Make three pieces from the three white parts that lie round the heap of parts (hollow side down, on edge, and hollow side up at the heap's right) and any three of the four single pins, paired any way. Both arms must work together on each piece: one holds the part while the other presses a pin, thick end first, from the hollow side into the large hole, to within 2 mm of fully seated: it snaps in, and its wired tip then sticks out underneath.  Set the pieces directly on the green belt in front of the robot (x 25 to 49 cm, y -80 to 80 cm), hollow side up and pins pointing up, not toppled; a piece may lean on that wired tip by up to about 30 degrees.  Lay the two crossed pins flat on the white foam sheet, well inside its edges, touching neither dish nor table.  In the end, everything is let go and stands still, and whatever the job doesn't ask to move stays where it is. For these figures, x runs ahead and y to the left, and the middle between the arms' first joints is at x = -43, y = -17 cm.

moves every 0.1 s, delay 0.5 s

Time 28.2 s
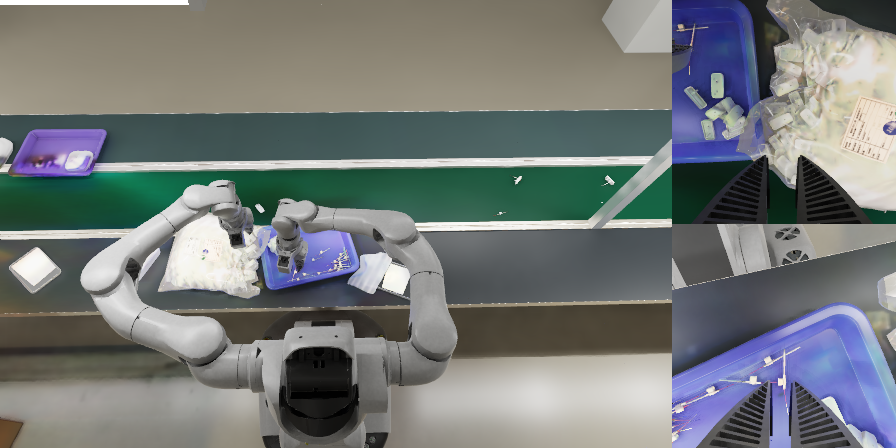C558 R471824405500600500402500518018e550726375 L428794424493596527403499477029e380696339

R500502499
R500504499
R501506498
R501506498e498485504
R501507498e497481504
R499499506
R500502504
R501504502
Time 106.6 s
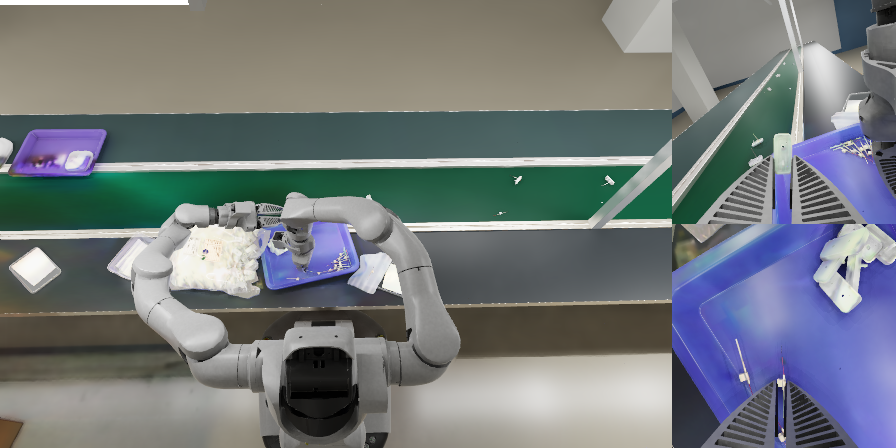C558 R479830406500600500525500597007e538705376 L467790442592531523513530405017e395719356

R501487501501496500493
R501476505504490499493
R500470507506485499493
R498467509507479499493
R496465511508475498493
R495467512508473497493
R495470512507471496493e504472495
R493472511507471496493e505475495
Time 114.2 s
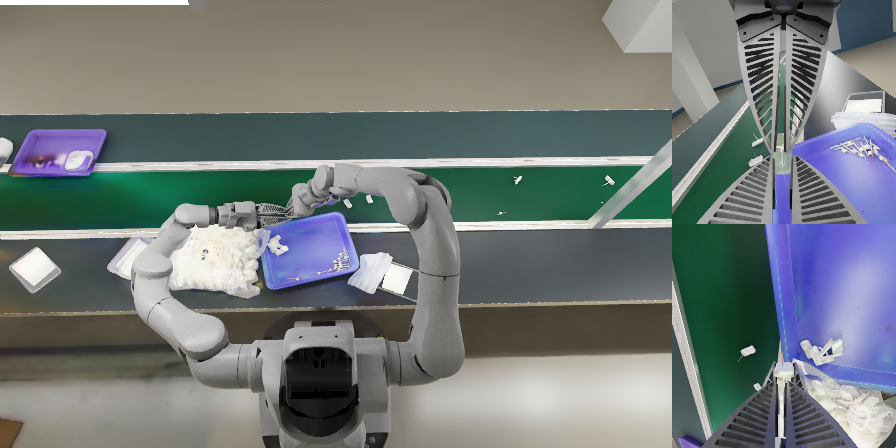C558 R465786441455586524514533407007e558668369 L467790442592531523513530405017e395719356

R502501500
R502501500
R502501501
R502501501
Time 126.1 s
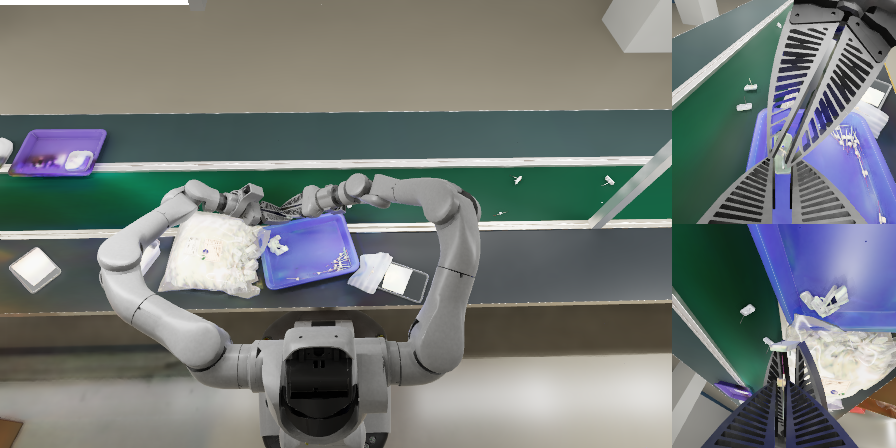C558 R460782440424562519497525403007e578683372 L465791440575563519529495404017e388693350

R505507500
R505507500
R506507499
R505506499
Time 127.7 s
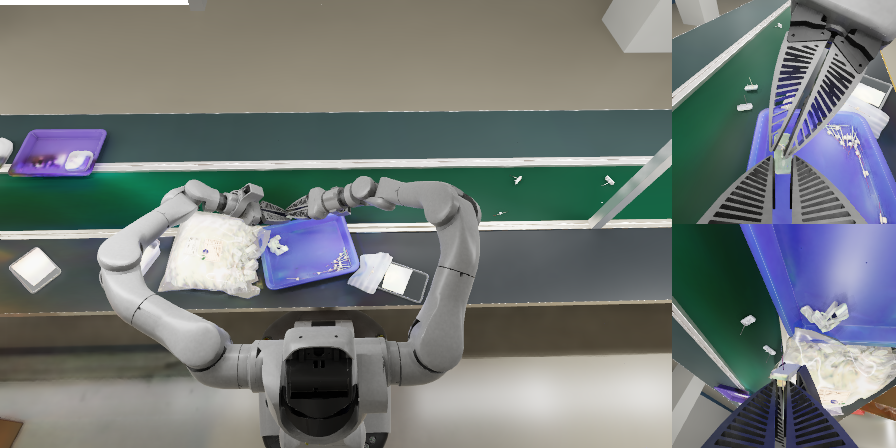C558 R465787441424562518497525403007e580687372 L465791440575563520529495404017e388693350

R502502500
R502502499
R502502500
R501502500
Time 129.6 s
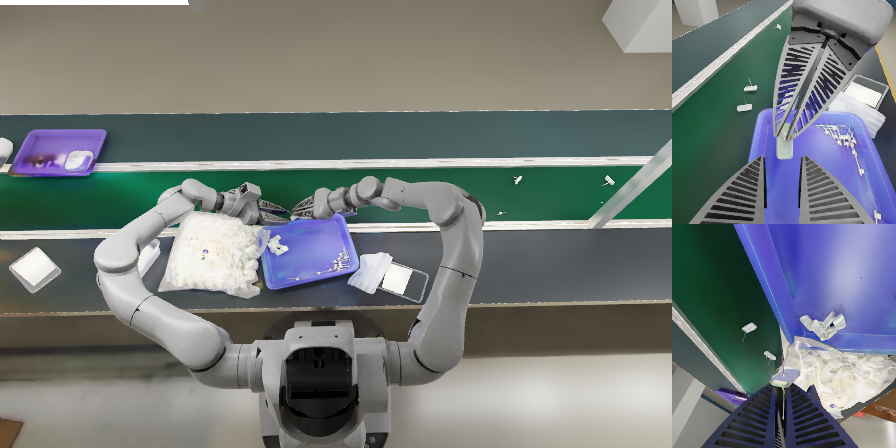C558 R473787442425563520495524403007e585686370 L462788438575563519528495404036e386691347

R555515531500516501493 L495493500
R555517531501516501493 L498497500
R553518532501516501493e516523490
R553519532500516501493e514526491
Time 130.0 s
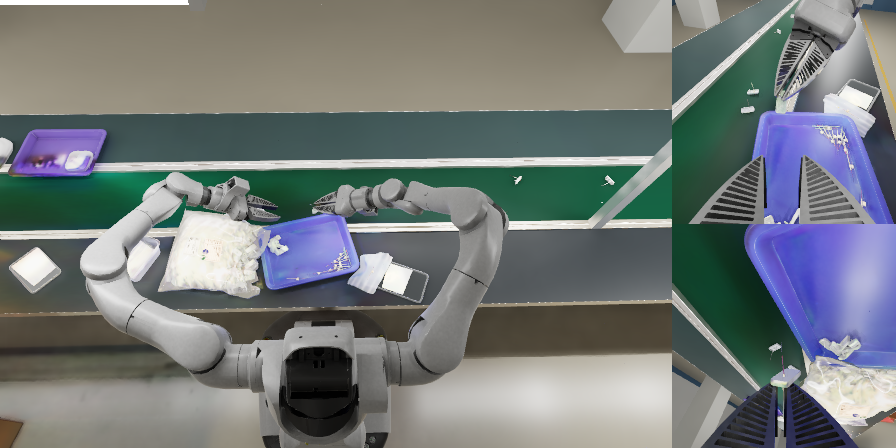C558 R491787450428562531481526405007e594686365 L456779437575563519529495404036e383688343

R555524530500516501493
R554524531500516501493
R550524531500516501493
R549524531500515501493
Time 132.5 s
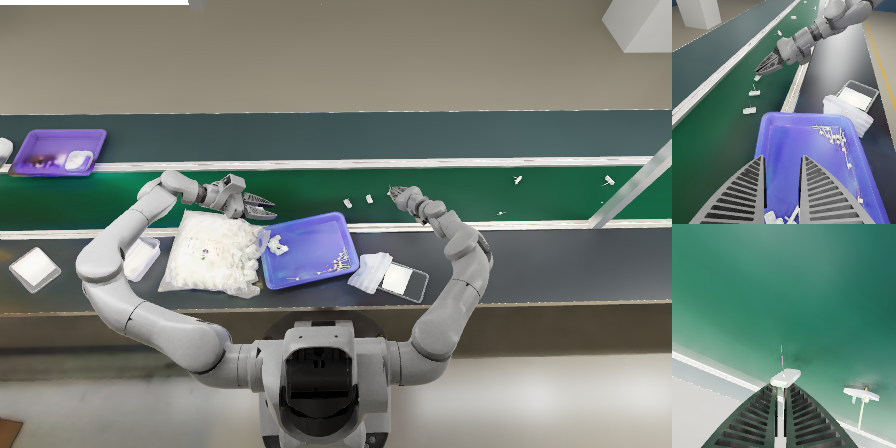C558 R565826497468558575420526445007e597729360 L454777437575563520529495404036e382687341

R501505500
R501506498
R500504499
R501503499
R501502499500500500520
R501502499500500500520
R502503499500500500516
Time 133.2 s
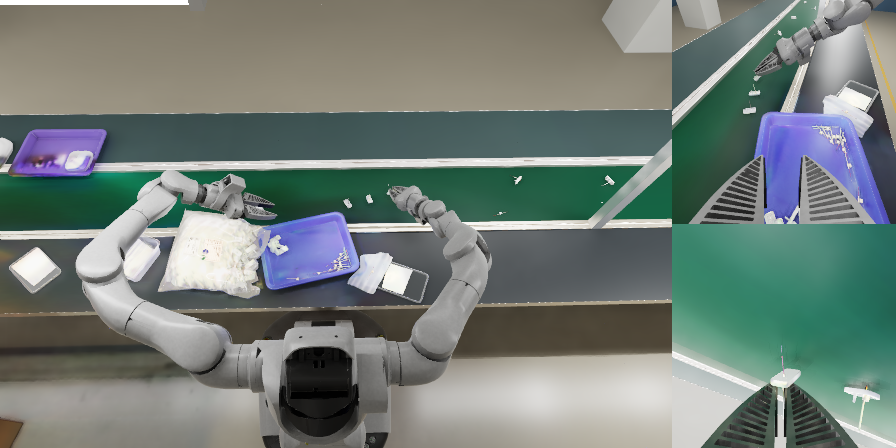C558 R564826498468558575420526445007e597729361 L454777437575563520529495404036e382687341

R502502499
hold
hold
hold
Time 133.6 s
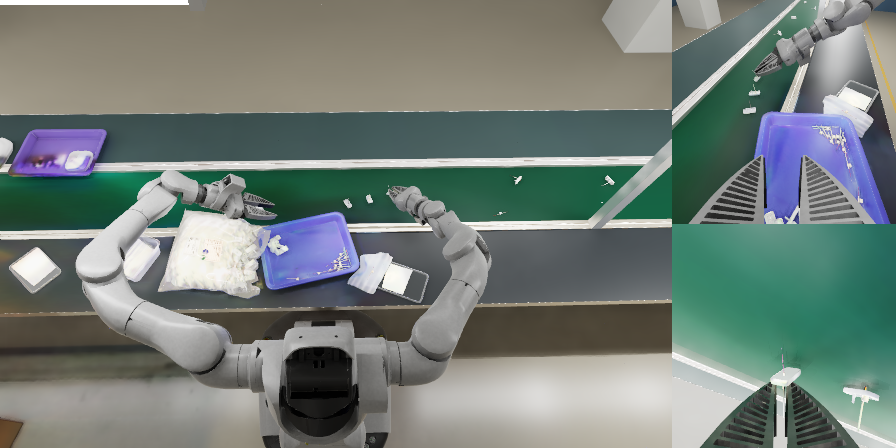C558 R564826498468558575421526445016e597730361 L454777437575563520529495404036e382687341

hold
hold
R499494496500501499500
R499488493500501497500
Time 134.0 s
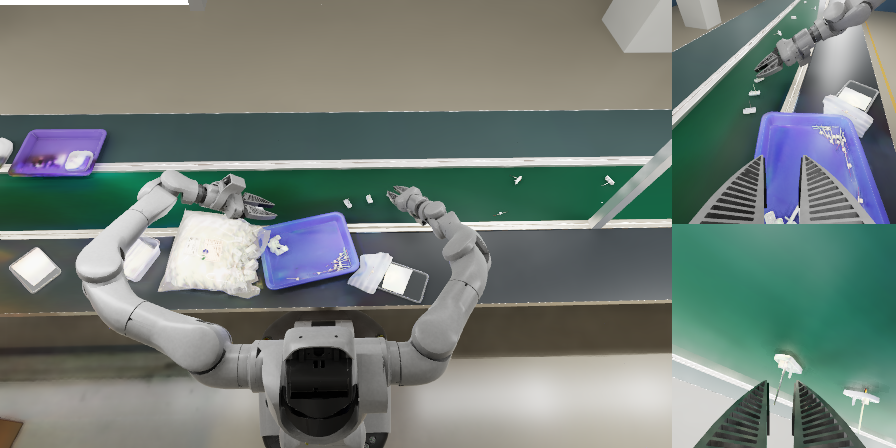C558 R564827498468558575421526445025e598728360 L454777437575563520529495404036e382687341

R496478490501501492500
R492474485502502487500
R479471477501503483514
R471470471500503480514
R463473466498502479508
R460478463497502480500
R457483460494502482500
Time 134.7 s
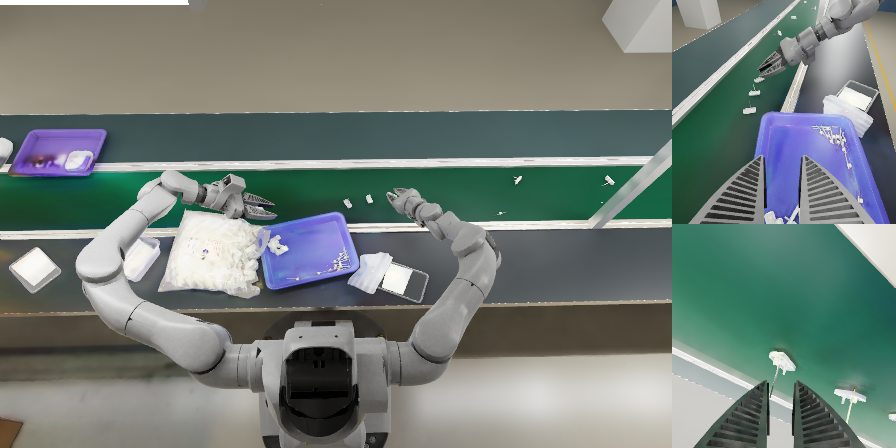C558 R563824491476561576423535447025e600718361 L454777437575563520529495404036e382687341

R455487458493501483500
R454489458492500485500e458490522
R453492457490500487500e455495520
R455497455488500489500
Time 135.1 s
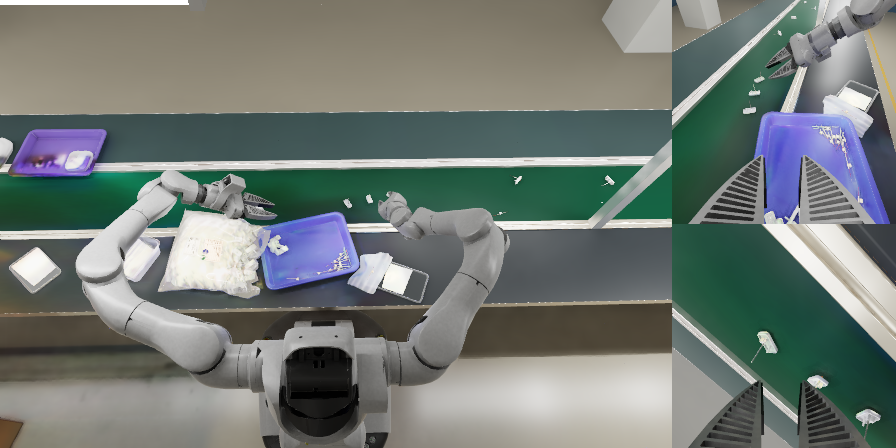C558 R553816477499566575432554451037e596702365 L454777437575563520529495404036e382687341

R455499456488499490500
R454498458488498492500
R453499459487497494500
R452500461487495496500
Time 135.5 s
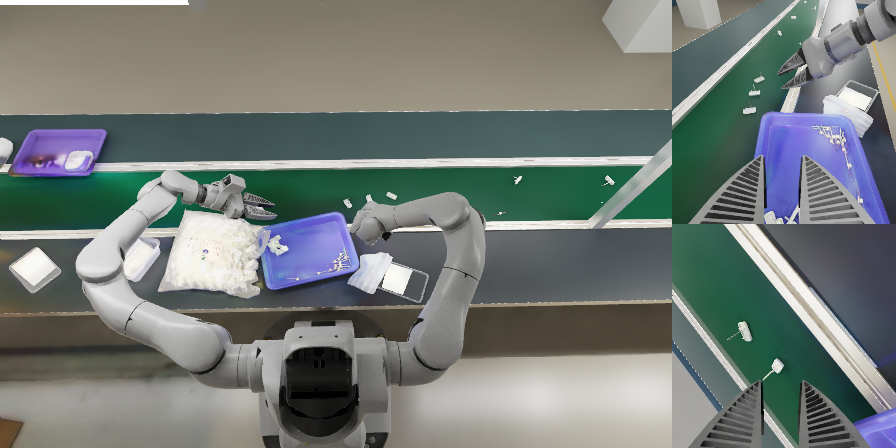C558 R535811458515573567441561447037e580695373 L454777437575563520529495404036e382687341

R452501462486494498500
R453504462485492500500
R454505463485491500500e470513500
R455507465484489501500e472517499
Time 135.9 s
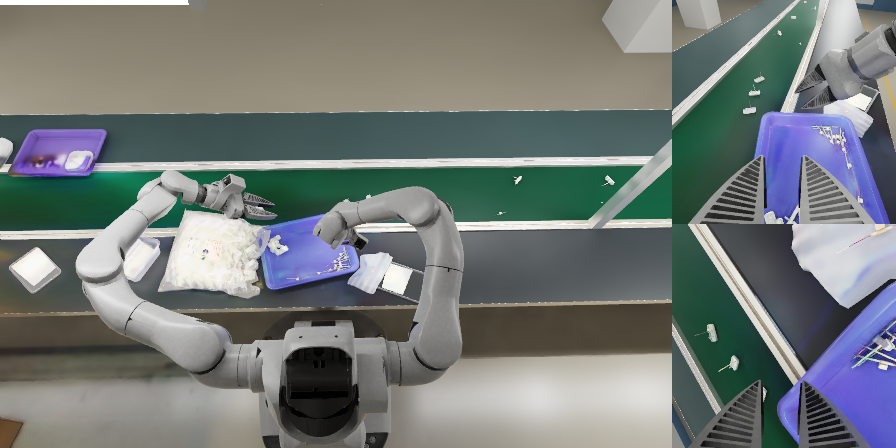C558 R520812441522581554447557437037e564694377 L454777437575563520529495404036e382687341

R457510466484487502500
R459511469484485503500
R460513470484484503500
R467514474486485503500
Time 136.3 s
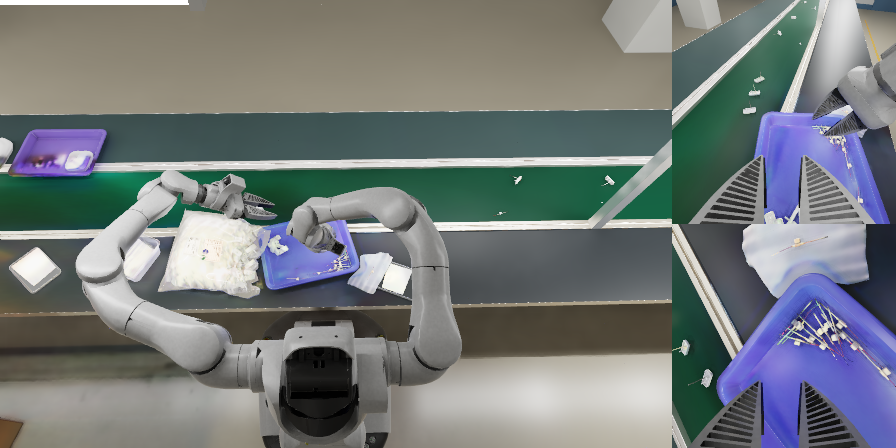C558 R498812423518591537455541421037e548695377 L454777437575563520529495404036e382687341

R472515478488485503500e480503495
R477514484490487502500e483494495
R475508494493487503500
R480509497495488503500
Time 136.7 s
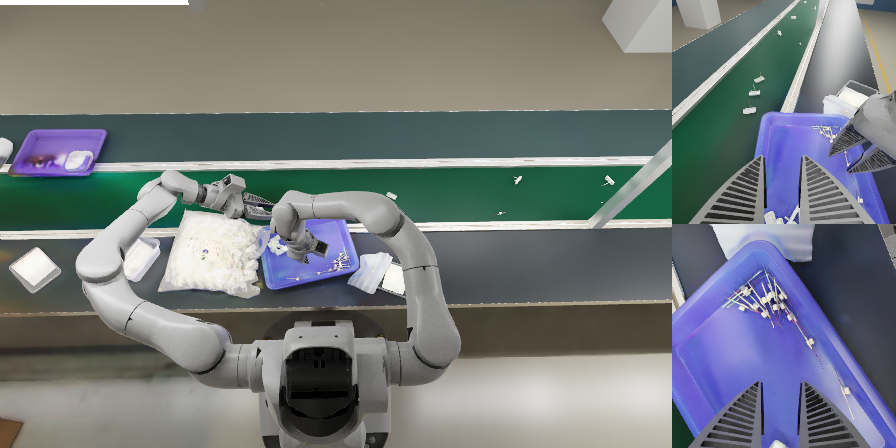C558 R479816411508598519473520406037e538702376 L454777437575563520529495404036e382687341

R485511498496490503500
R490512500498493502500
R494512500499496501500
R498507500
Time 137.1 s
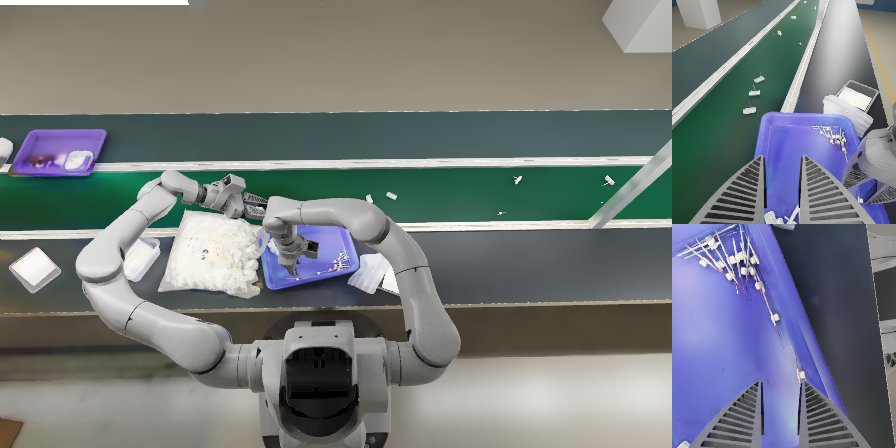C558 R470822403503600504491504400037e532705374 L454777437575563520529495404036e382687341

R500502501
hold
R501500502
R501500502
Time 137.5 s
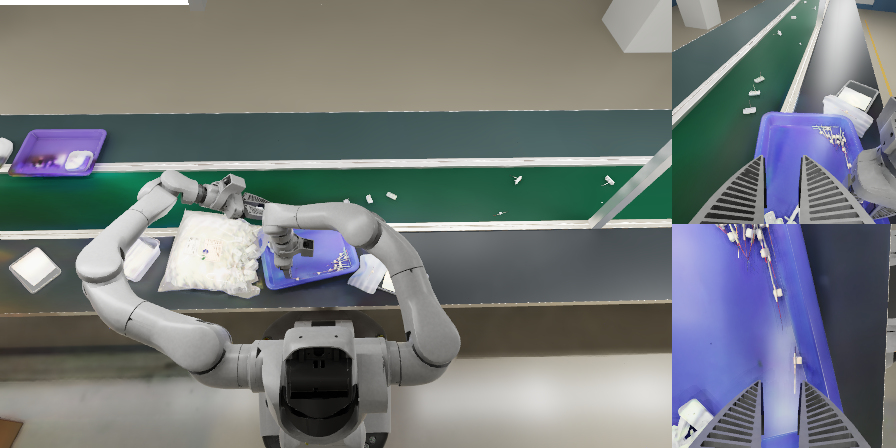C558 R466827402500600500502500400037e529706373 L454777437575563520529495404036e382687341

R501500502
hold
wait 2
R501502501
R502504501
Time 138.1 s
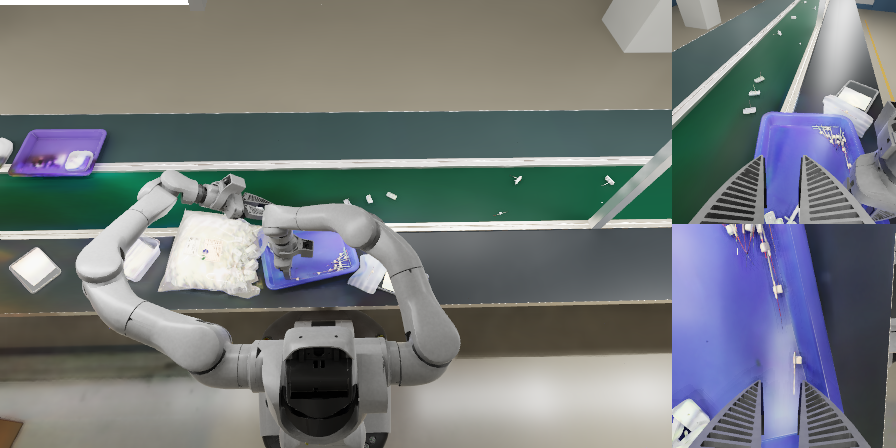C558 R466827402500600500502500400037e529707373 L454777437575563520529495404036e382687341

R502504500
R501503500
R501504501
R501504501e500509499
R500502501e500510499
R502502499
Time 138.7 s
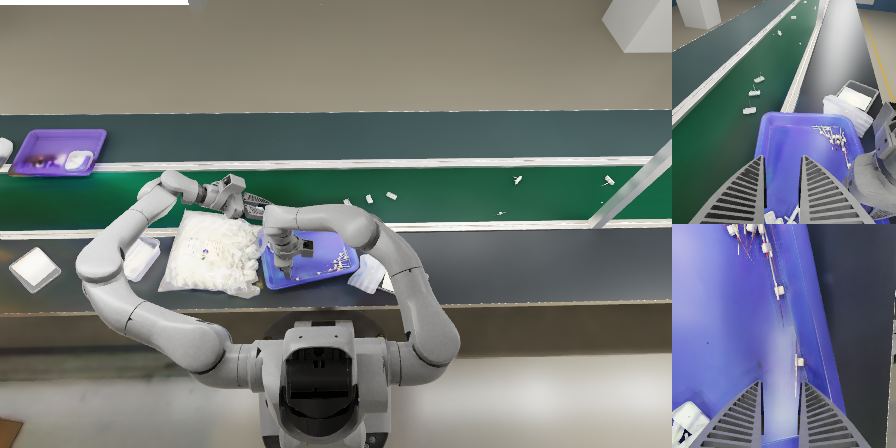C558 R466828402500600500502500400037e529708373 L454777437575563520529495404036e382687341

R502503498
R501502498
hold
R501501500
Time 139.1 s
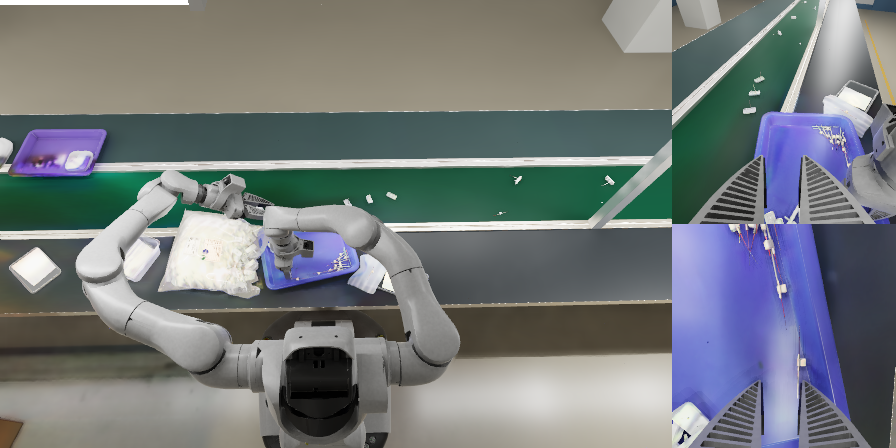C558 R466829403499600501503501400037e529709373 L454777437575563520529495404036e382687341

R500500500
hold
R500499500
hold
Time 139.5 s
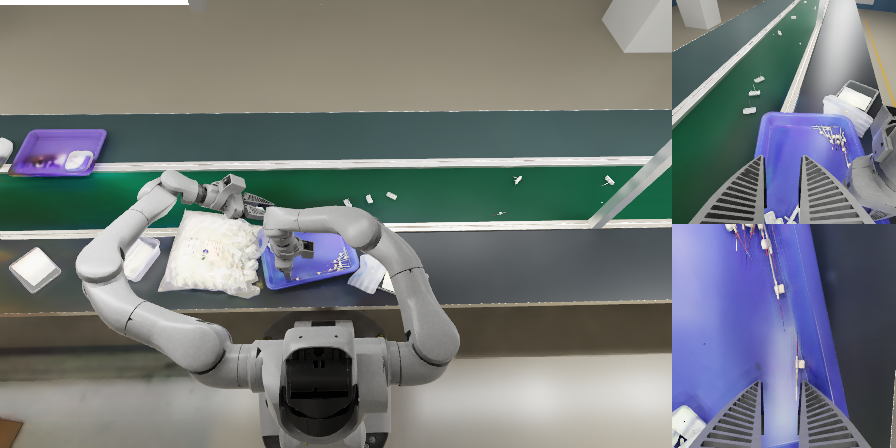C558 R466830402500600500502500400038e530711373 L454777437575563520529495404036e382687341

R500499500500500500487
R500499500500500500487
R500500499500500500480
R500500499500500500488
R501500500500500500487
R501501500500500500494
hold
R500500500500500500505
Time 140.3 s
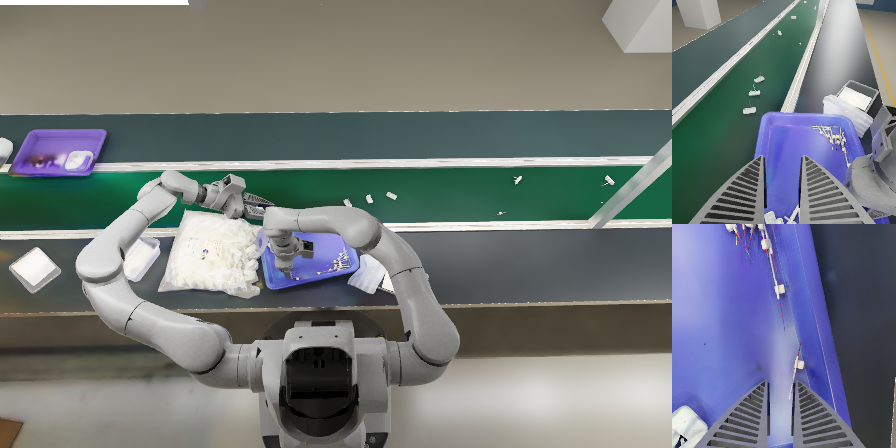C558 R466830402500600500502500400018e530711373 L454777437575563520529495404036e382687341

R500499500500500500505
R500497500500500500505
R500496500500500500518
R500496501500500500518
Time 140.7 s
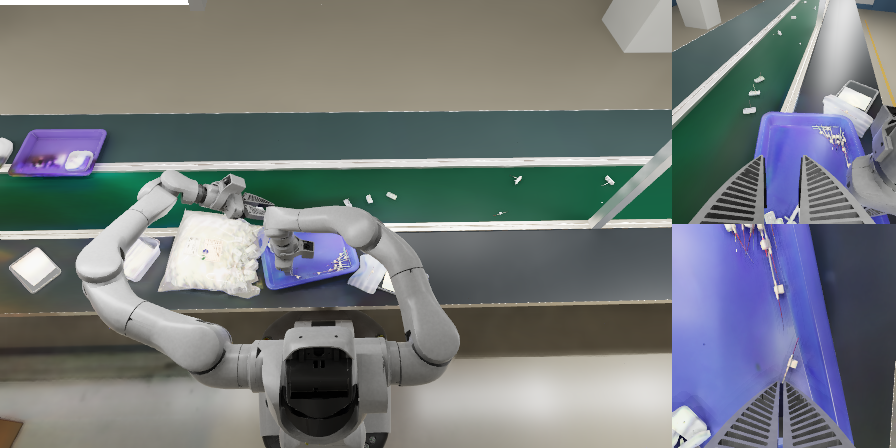C558 R466830402500600500502500400000e530711373 L454777437575563520529495404036e382687341

R503495500500500500511
R505494499
R510495500
R512497500500501500500e512499504
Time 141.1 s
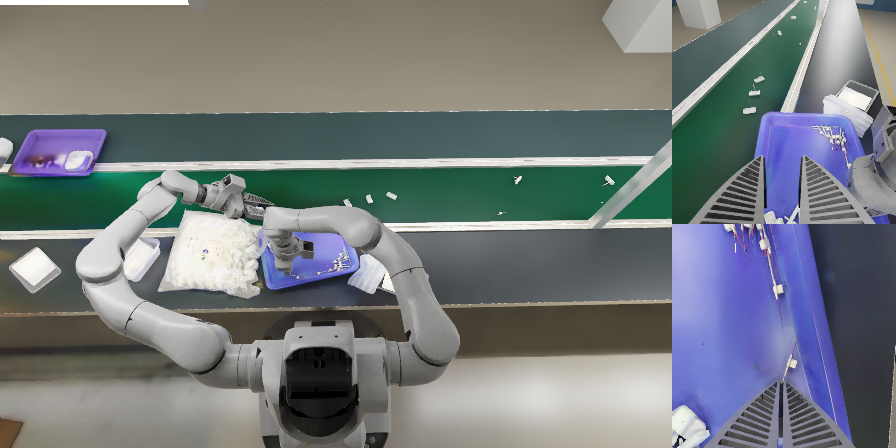C558 R466829402500600500503500400007e530710373 L454777437575563520529495404036e382687341

R511497500e510500503
R510500500
R505500499
hold
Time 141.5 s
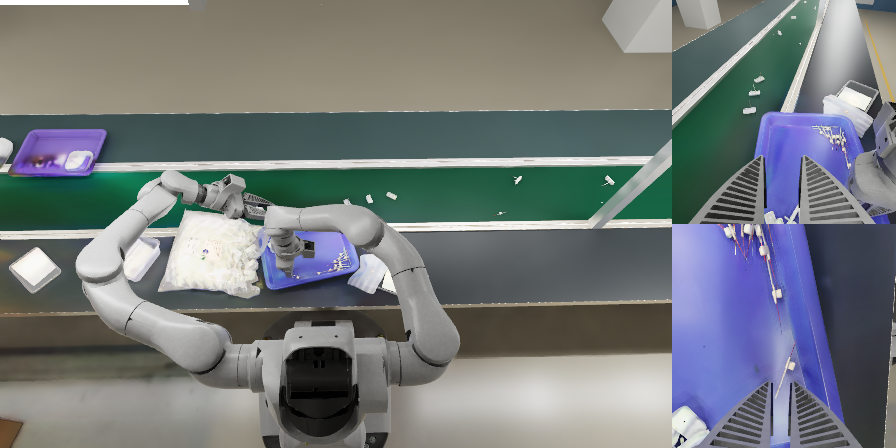C558 R468828402500600500503500400017e532709374 L454777437575563520529495404036e382687341

hold
hold
hold
hold
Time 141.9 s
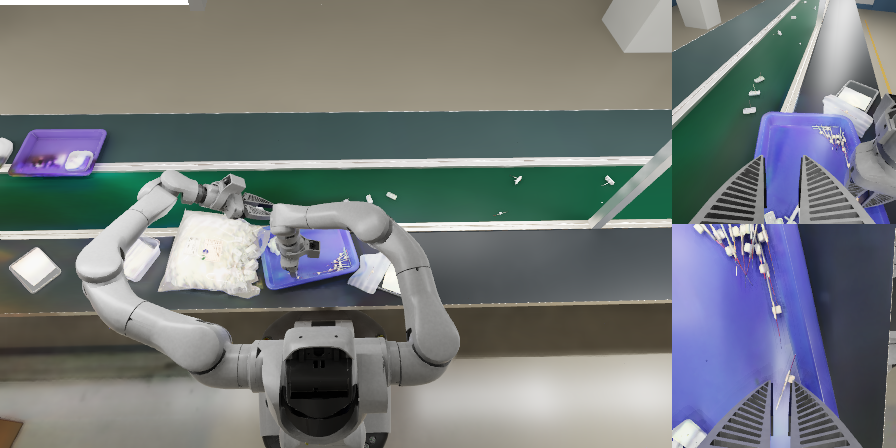C558 R471828402500600500502500400017e535709375 L454777437575563520529495404036e382687341

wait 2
R499500503500504499511
R498500505500507499511
R497502504500508500507
R498503502500506500500
R498503503500506500512
R497502503500507500511
R497503503500508500507e491502497
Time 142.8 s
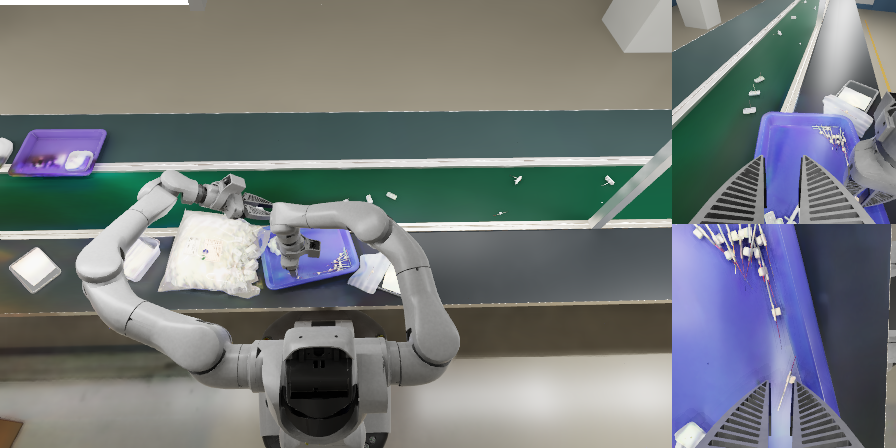C558 R471827403500600500497500400026e535709375 L454777437575563520529495404036e382687341

R498505501499505500500e492500497
R498504504
R498504501
R499504501
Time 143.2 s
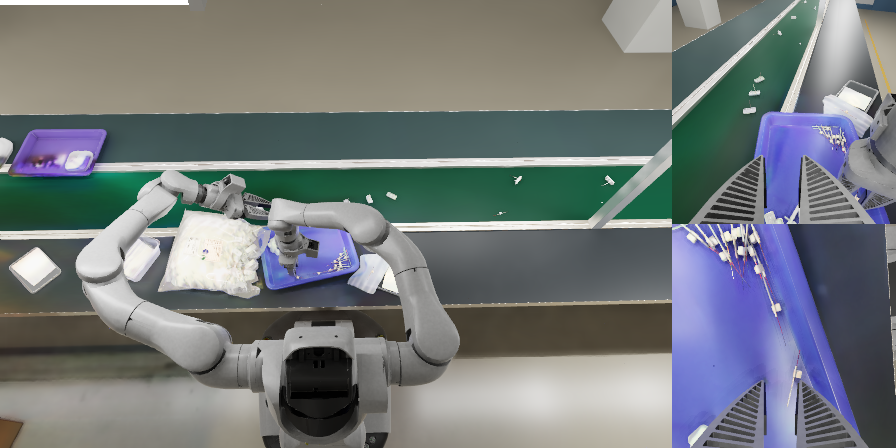C558 R470827405500600501488501401036e532711374 L454777437575563520529495404036e382687341

R499504501
R499504500
R499504499
R499504499
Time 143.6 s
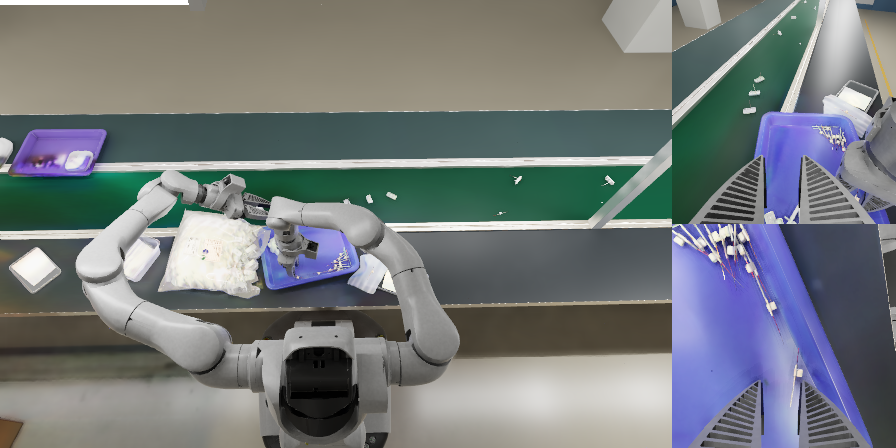C558 R470828405500600500483500401037e531712373 L454777437575563520529495404036e382687341

R499504500
R499504501
R499504501
R499504499e498497499
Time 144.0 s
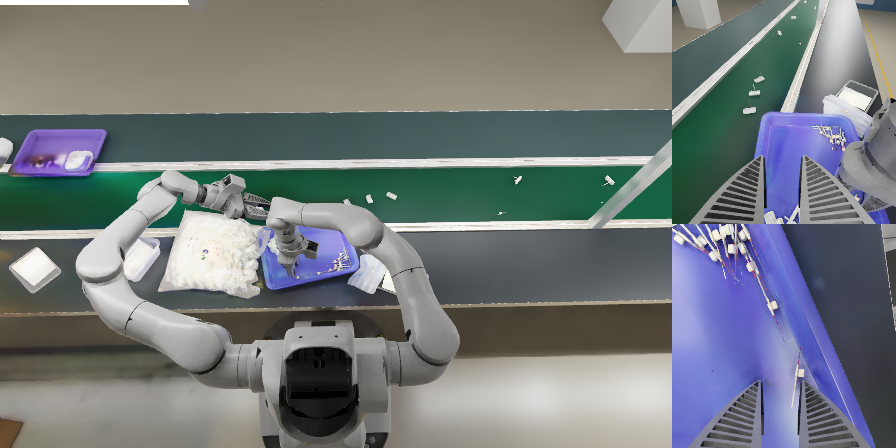C558 R470829405500600500483500401037e531712373 L454777437575563520529495404036e382687341

R499503499e498497500
R500500500
R500500500
R501503502
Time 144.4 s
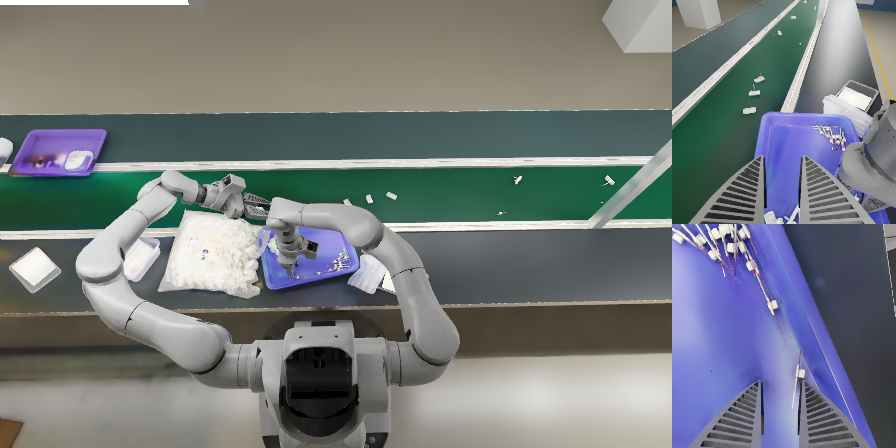C558 R470830405500600500483500401037e531712373 L454777437575563520529495404036e382687341

R499503501
R499502500
R499502500
R498503500
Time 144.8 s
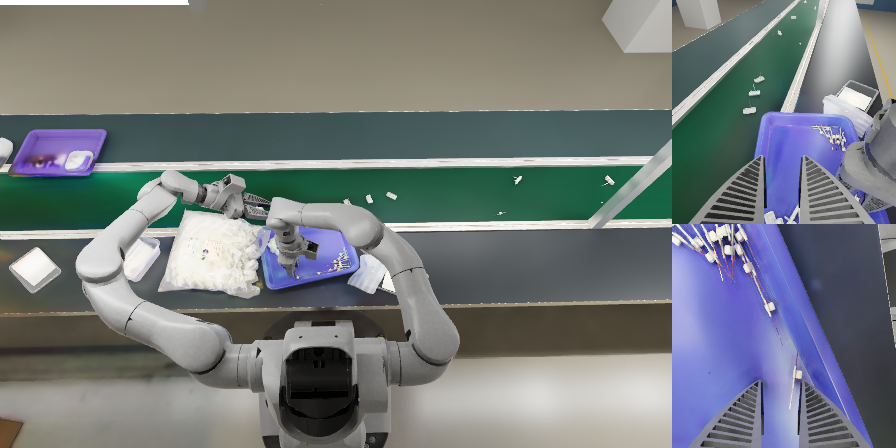C558 R470829405501600499483499402037e531712373 L454777437575563520529495404036e382687341

R497504500
R498503500
R499502500
R499502500
R499502500
R499502500500500500468
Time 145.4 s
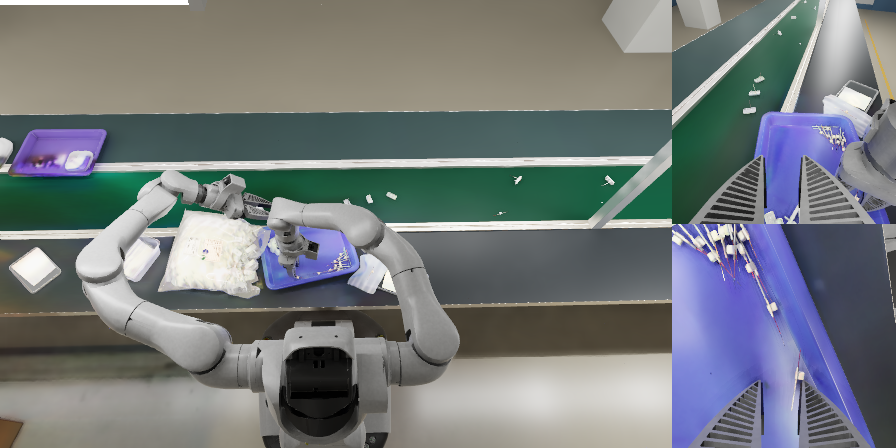C558 R470830405500600500483500401037e531712373 L454777437575563520529495404036e382687341

R499502500500500500468
R500502499500500500484
R500501499500500500505
hold
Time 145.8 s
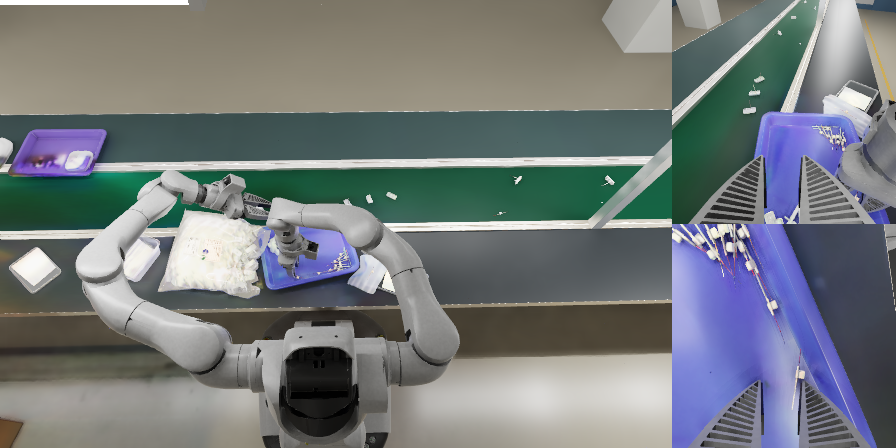C558 R470830405500600500483500401037e530713373 L454777437575563520529495404036e382687341

hold
hold
hold
R500500499
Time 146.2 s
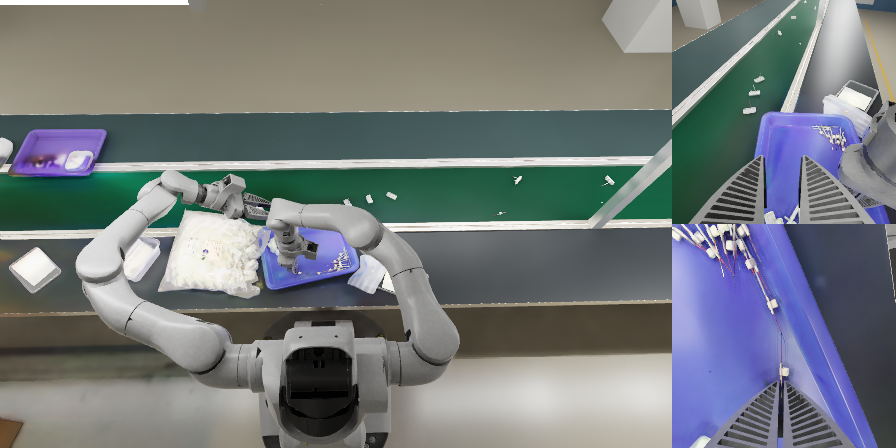C558 R470830405500600500483500401001e530713373 L454777437575563520529495404036e382687341

R500498499
R500497499500500500517
R500497499499500500517
R502496501500501499512
R504495504
R508494501501502500500e507490503
R510494498501503500500e512488505
R510495502
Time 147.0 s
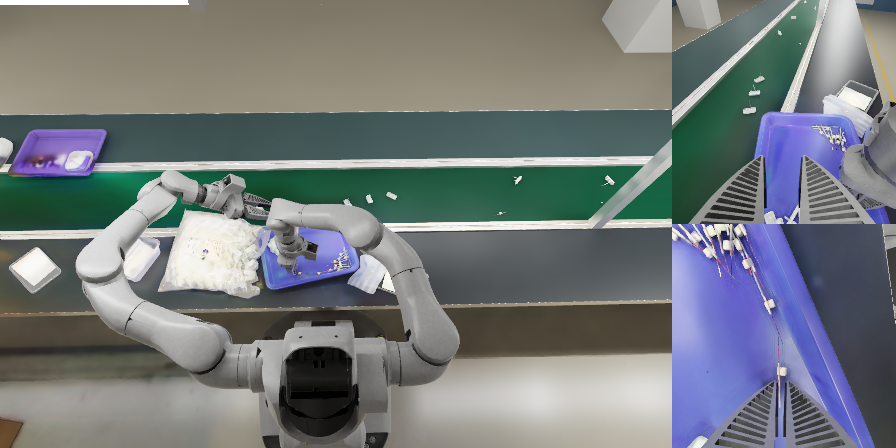C558 R469830404500600498483498401014e531712373 L454777437575563520529495404036e382687341

R507497501
R504497501
R501496502
R499496502
